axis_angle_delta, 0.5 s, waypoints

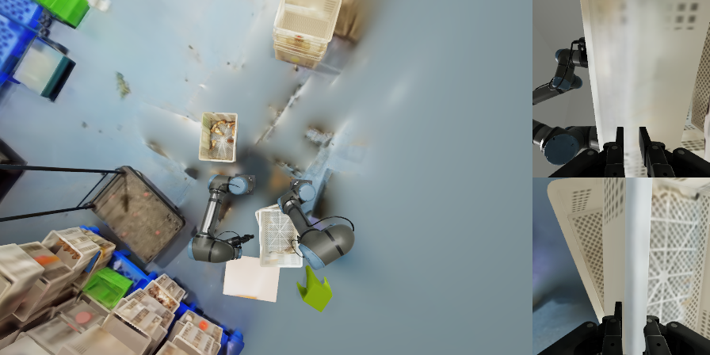R -408 -264 351, -3 40 -92, -10 91 40, 18. L -455 135 333, 37 -93 0, 0 0 -100, 21. Camera 85 6 1641, -1 4 -100, 9 -100 -4

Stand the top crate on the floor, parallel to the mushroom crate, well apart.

right position: -0.2 -0.1 2.4; rotation: -0.60 0.78 0.19 0.4; gripper: 0.0
left position: 0.0 0.0 0.0; gripper: 2.0
